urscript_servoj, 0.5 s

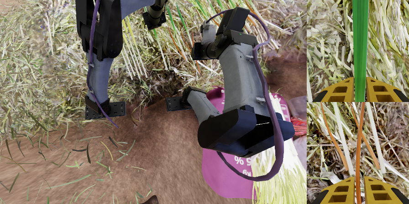R joints -20 51 38 -45 -11 -14, 227 -269 229, 56 0 -83, -3 -100 -2, 7. L joints -40 130 114 -53 -15 -51, 434 -80 193, 44 -2 -90, 22 -97 13, 11. Camera -83 -2 655, 19 -7 -98, -10 -99 5
servoj([-0.3493, 0.8839, 0.6707, -0.7932, -0.1852, -0.2501]) # right
rq_move(237) # right
servoj([-0.6918, 2.2665, 1.9854, -0.9174, -0.2666, -0.8886]) # left
rq_move(226) # left

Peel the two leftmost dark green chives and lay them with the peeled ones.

servoj([-0.7454, 1.0343, 0.6849, -0.6266, 0.0013, 0.0059]) # right
rq_move(250) # right
servoj([-0.4864, 1.9622, 1.4278, -0.4681, -0.2479, -0.6798]) # left
rq_move(235) # left
